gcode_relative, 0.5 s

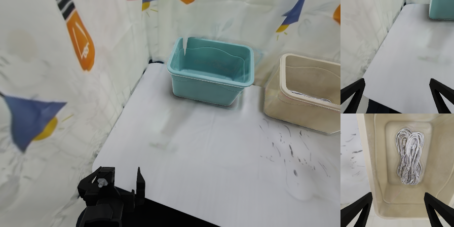R 529 -508 233, 1 0 -100, 94 -34 1, 78. L 289 162 120, 85 7 -53, 1 -99 -12, 99. Base. Camera 218 24 557, 50 0 -86, 0 -100 0

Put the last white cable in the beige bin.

T1 G91 G1 X-27.3 Y11.8 Z4.5 A0.3 B0.7 C0.8 S79.8
M100 (base) 0.0 0.0 -0.2
